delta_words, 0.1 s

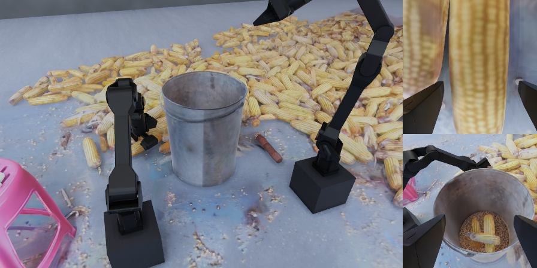R 164 181 818, -78 59 22, 36 13 92, 61. L -274 725 969, -7 98 20, 70 19 -69, 66. Camera 761, 0 57 82, 100 1 0

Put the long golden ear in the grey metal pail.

R tipaway 0 open 1 L left 1 down 8 away 2 tipaway 0 open 1
